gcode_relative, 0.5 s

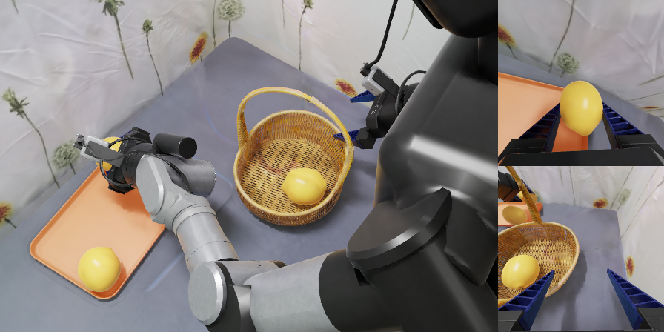R 238 -229 103, 80 10 -59, 13 -99 1, 103. L 609 97 63, 81 -14 -57, 15 -89 43, 68. Camera 42 450 968, 29 -45 -84, -84 -55 0

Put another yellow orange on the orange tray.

T2 G91 G1 X0.6 Y-0.7 Z-13.1 A0.0 B0.0 C0.0 S57.9
